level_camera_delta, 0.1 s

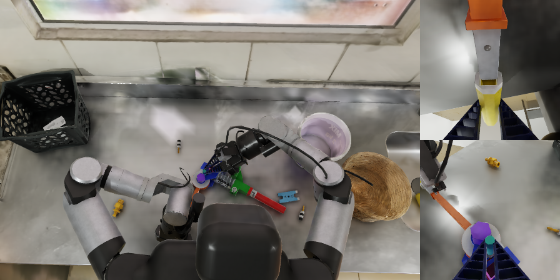R 2 1109 364, -81 48 -34, -41 -3 91, 11. L -114 1156 88, -13 91 -39, 93 -2 -36, 24. Camera 1181, 1 92 40, 100 -1 0

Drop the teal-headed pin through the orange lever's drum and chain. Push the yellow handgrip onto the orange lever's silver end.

R501502498500500499489 L501500503500500500476
